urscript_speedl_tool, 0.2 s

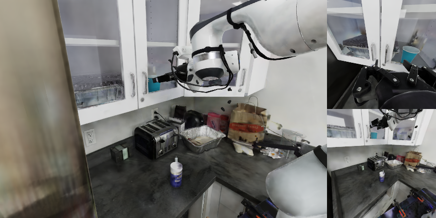R -22 124 758, -81 26 53, 54 -2 84, 88. Camera 738, 0 34 94, 100 0 0

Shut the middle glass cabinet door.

speedl(in_tool([0.002, 0.001, -0.025, 0.00, -0.02, 0.00]), a=5)
rq_move(1)
